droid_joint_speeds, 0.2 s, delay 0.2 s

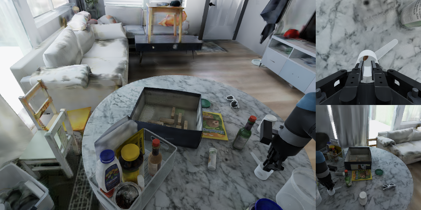R joints -218 -94 142 -138 -90 -58, 343 -98 64, 0 0 -100, 35 -94 0, 15. Camera 376 437 585, 57 -54 -62, -66 -75 4

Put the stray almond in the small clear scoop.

[0.00, -0.40, -0.26, 0.66, 0.00, 0.00, 0.82]
